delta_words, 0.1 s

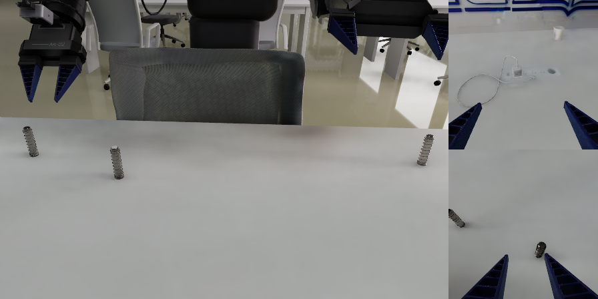R -338 220 620, 1 60 -80, -100 0 -1, 46. L 228 98 466, -17 27 -95, -99 -2 17, 103. Camera 327, 0 47 88, 100 -1 0

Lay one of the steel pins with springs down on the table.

R left 21 down 25 away 25 tipaway 1 cw 2 close 1
